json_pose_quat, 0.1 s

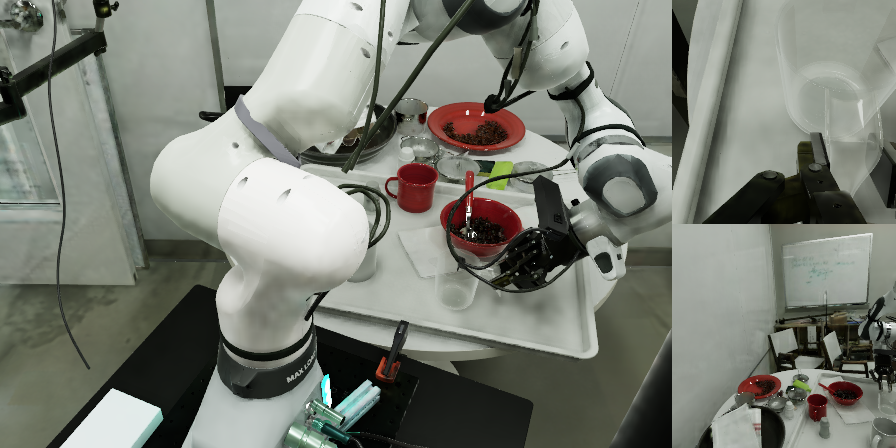R 405 -224 79, -16 68 -71, 97 25 2, 25. Camera -423 -278 812, 72 32 -62, 40 -91 0
{"arm": {"position": [0.405, -0.224, 0.079], "rotation": [0.293, -0.565, -0.734, -0.238], "gripper": 0.025}}

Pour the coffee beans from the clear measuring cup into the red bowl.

{"arm": {"position": [0.401, -0.217, 0.071], "rotation": [0.311, -0.571, -0.724, -0.231], "gripper": 0.005}}
